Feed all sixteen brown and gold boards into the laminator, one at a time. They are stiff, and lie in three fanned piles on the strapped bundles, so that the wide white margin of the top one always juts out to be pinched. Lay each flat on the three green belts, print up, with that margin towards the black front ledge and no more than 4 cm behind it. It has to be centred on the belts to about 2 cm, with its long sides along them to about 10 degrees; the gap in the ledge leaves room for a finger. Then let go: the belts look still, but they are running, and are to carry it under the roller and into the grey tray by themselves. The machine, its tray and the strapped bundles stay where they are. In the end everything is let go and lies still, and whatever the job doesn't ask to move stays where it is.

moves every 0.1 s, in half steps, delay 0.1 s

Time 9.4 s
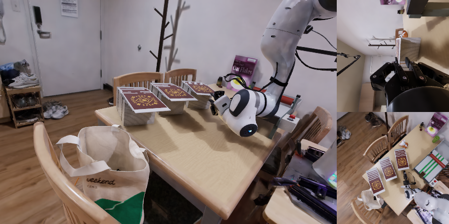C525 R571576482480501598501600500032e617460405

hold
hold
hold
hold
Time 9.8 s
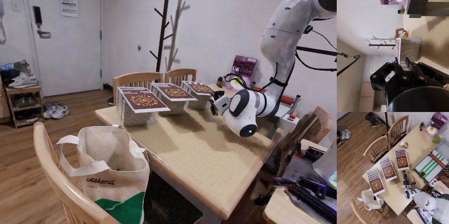C525 R571576482480500598501600500032e617460405

hold
hold
hold
hold
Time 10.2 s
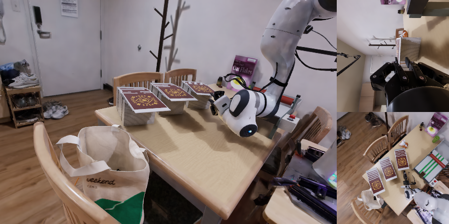C525 R571576482480500598501600500032e617460405

hold
hold
hold
hold
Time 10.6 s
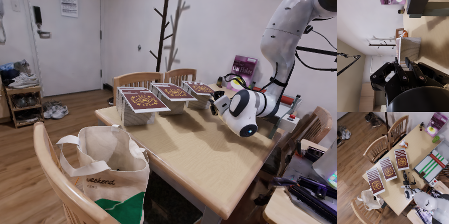C525 R571576482480500598501600500032e617460405

hold
hold
hold
hold
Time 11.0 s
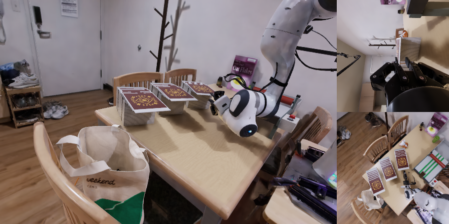C525 R571576482480500598501600500032e617460405

hold
R497498518
R494498534
R492498546
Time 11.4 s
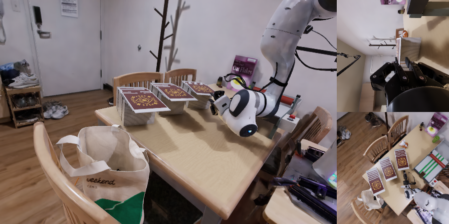C525 R571575483480500598500600500032e617460405

R490504550
R492510536
R493512522
R494512510494498496500
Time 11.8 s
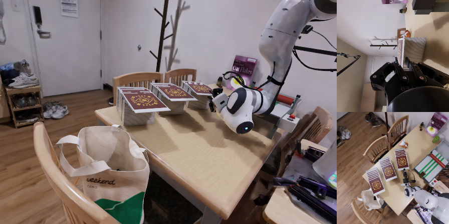C525 R571574489481497598499600502032e617461407

R494512504494498496500
R496510502494498496500
R498508504
R500504504498500498469
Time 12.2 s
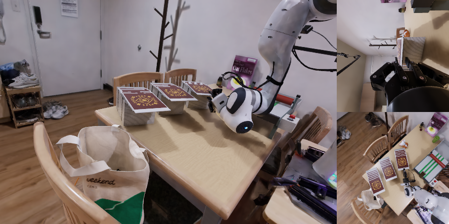C525 R570575489480500598500600500032e617461407

R500500502500500498469
R500498500500500498472
R500500498500500498481
R500498498500500500490
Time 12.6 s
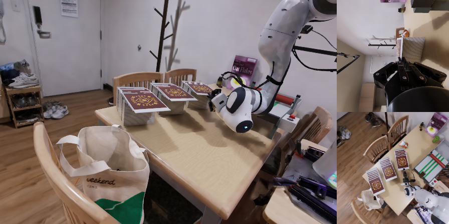C525 R570576490480500598501600500004e618461407

hold
hold
hold
hold
